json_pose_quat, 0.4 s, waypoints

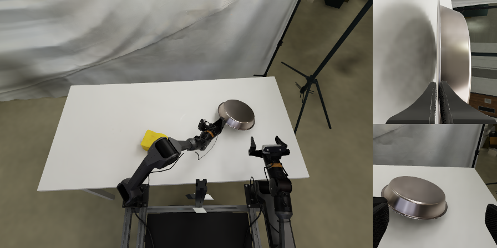R 192 -309 237, 96 -5 -27, -3 -100 6, 99. L 369 -169 81, 69 -65 -33, 21 -26 94, 2. Camera -148 36 1037, 47 0 -88, -3 -100 -2
{"right": {"position": [0.192, -0.309, 0.237], "rotation": [0.032, 0.798, 0.003, 0.602], "gripper": 0.099}, "left": {"position": [0.369, -0.169, 0.081], "rotation": [0.526, 0.755, 0.308, 0.241], "gripper": 0.002}}

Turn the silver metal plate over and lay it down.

{"right": {"position": [0.188, -0.310, 0.211], "rotation": [0.038, 0.825, 0.012, 0.564], "gripper": 0.100}, "left": {"position": [0.365, -0.174, 0.070], "rotation": [0.540, 0.750, 0.296, 0.243], "gripper": 0.000}}
